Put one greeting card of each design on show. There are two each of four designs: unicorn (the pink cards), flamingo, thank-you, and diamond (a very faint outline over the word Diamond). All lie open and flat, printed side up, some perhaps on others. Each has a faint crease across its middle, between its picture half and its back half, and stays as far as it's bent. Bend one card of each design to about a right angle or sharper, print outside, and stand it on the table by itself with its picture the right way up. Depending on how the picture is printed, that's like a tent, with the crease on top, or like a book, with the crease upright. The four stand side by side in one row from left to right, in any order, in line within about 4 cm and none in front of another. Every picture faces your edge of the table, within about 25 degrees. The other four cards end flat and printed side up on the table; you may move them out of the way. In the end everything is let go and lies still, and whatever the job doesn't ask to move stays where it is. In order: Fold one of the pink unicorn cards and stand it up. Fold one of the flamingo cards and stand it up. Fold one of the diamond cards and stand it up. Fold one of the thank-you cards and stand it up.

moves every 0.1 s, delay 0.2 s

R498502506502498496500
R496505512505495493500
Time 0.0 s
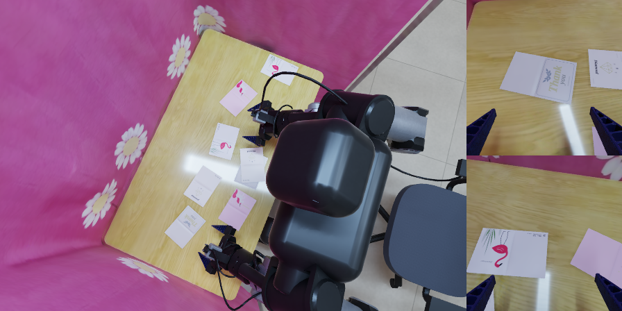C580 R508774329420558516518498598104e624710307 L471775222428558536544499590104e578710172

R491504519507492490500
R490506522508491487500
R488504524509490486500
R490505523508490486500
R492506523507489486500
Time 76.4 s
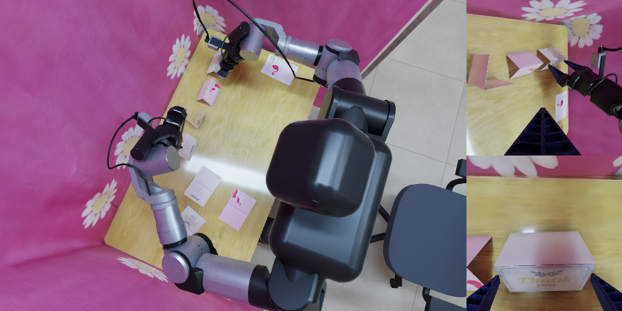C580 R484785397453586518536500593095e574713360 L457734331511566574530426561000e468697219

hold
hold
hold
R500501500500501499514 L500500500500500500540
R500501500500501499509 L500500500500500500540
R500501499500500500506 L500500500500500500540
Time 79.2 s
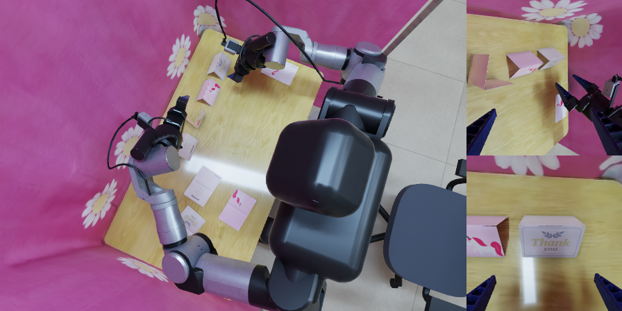C580 R496775390444580522534497594102e595710355 L457734331511566574530426561103e468697219

R505500497501500502500
R505500497
R506501497501500502500
R503500499
hold
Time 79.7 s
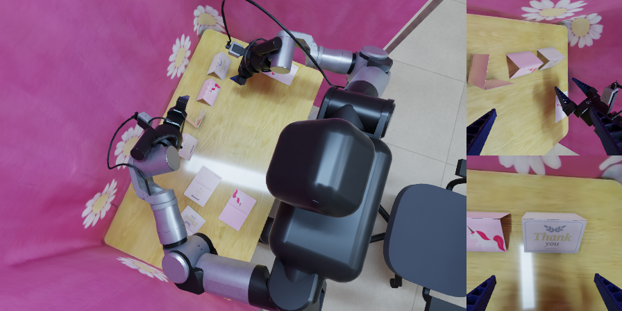C580 R498775388441577524533496594102e599711353 L457734331511566574530426561103e468697219

hold
hold
hold
hold
hold
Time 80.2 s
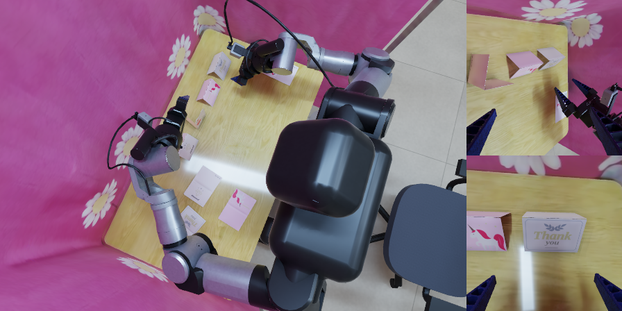C580 R499775388440577524533496594102e600711352 L457734331511566574530426561103e468697219

hold
hold
hold
hold
hold
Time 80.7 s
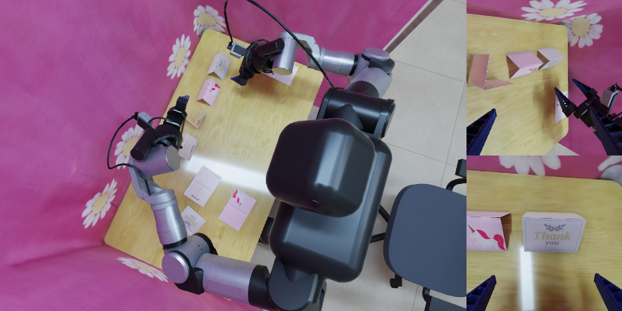C580 R499775388440577524533496594102e600711352 L457734331511566574530426561103e468697219

hold
hold
hold
hold
hold
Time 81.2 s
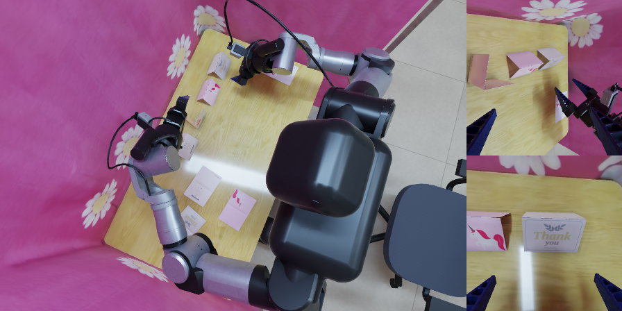C580 R499775388440577524533496594102e600711352 L457734331511566574530426561103e468697219

done
